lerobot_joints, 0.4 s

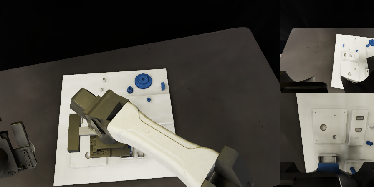R joints 39 126 113 -73 -4 -41, 332 -1 82, 2 11 -99, 98 -18 0, 56. L joints 0 74 71 -42 0 1, 336 251 209, 71 0 -70, -1 -100 -1, 74. Camera 146 -1 754, 44 -11 -89, -25 -97 -1
{"right_j1.pos": 39.2, "right_j2.pos": 125.6, "right_j3.pos": 113.3, "right_j4.pos": -72.6, "right_j5.pos": -4.0, "right_j6.pos": -40.7, "right_grip.pos": 75, "left_j1.pos": 0.2, "left_j2.pos": 73.6, "left_j3.pos": 71.3, "left_j4.pos": -42.3, "left_j5.pos": 0.3, "left_j6.pos": 1.1, "left_grip.pos": 100}

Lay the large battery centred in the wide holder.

{"right_j1.pos": 39.3, "right_j2.pos": 126.9, "right_j3.pos": 111.7, "right_j4.pos": -70.5, "right_j5.pos": -3.9, "right_j6.pos": -40.3, "right_grip.pos": 67, "left_j1.pos": 0.2, "left_j2.pos": 73.6, "left_j3.pos": 71.3, "left_j4.pos": -42.3, "left_j5.pos": 0.3, "left_j6.pos": 1.1, "left_grip.pos": 100}
